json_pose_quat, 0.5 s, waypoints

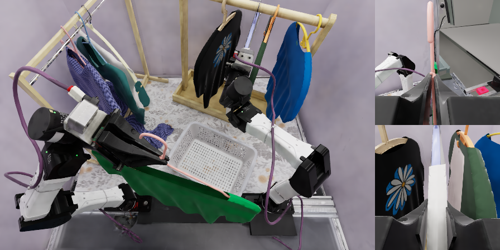R 410 -151 439, 92 -34 20, -34 -94 0, 19. L -30 87 607, -32 -89 31, -94 34 -1, 5. Camera -177 31 961, 52 2 -85, 2 -100 -1
{"right": {"position": [0.410, -0.151, 0.439], "rotation": [0.134, 0.622, -0.110, 0.763], "gripper": 0.019}, "left": {"position": [-0.030, 0.087, 0.607], "rotation": [0.660, 0.335, -0.483, 0.468], "gripper": 0.005}}

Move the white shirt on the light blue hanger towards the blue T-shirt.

{"right": {"position": [0.377, -0.142, 0.466], "rotation": [0.142, 0.622, -0.117, 0.761], "gripper": 0.000}, "left": {"rotation": [0.660, 0.335, -0.483, 0.467], "gripper": 0.000}}
